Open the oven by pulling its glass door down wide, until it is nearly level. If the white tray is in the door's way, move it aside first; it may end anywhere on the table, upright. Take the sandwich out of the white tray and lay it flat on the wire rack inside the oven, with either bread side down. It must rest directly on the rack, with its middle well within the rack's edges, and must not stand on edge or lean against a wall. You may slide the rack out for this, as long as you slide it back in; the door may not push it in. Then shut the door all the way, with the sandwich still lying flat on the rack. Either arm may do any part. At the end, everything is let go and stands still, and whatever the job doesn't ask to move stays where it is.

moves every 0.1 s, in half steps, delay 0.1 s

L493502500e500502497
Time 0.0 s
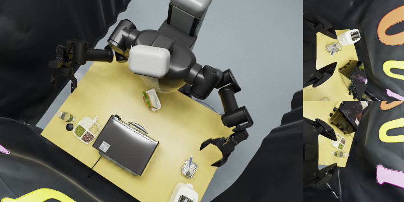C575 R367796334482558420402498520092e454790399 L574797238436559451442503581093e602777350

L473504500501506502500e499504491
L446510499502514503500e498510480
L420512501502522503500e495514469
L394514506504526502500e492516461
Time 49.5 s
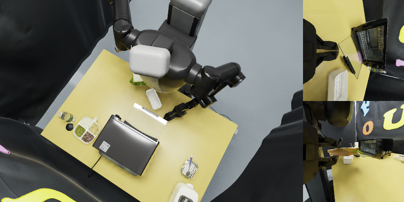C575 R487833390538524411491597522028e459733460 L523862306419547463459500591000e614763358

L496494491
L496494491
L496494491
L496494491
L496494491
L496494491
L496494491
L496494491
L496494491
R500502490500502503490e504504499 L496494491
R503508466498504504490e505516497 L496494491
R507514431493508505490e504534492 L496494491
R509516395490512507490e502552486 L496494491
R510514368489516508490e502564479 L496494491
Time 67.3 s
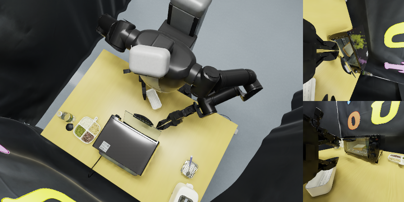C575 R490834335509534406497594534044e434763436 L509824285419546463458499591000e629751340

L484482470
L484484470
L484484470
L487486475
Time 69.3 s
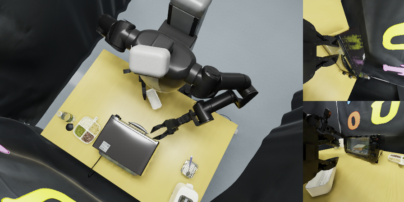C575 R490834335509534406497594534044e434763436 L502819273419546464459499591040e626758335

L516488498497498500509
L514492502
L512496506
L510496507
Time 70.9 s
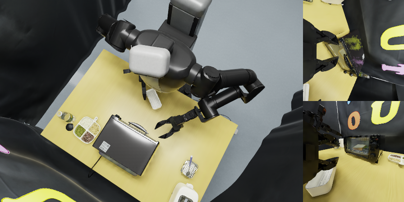C575 R490834335509534406497594534044e434763436 L509816277419546462458500591049e630750339

L508496504
L505498504
hold
hold
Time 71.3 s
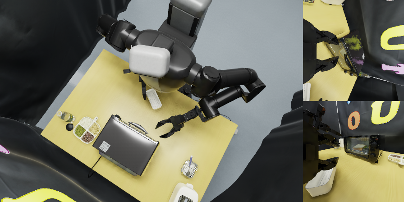C575 R490834335509534406497594534044e434763436 L510815277419546462458500591049e631749340

hold
hold
hold
hold
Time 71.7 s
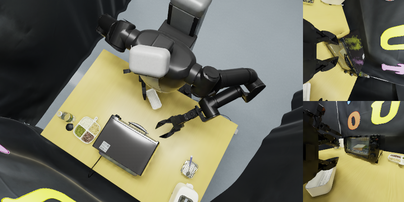C575 R490834335509534406497594534044e434763436 L510816277419546462458500591049e631749340

hold
hold
hold
hold
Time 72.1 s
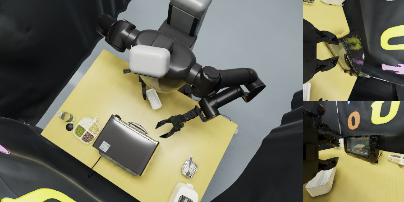C575 R490834335509534406497594534044e434763436 L510816277419546462458500591049e631749340

hold
hold
hold
hold
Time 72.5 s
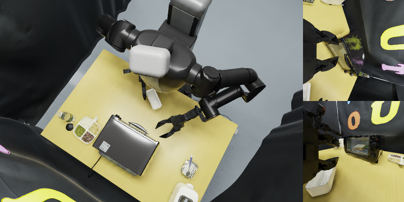C575 R490834335509534406497594534044e434763436 L510815277419546462458500591049e631749340

done
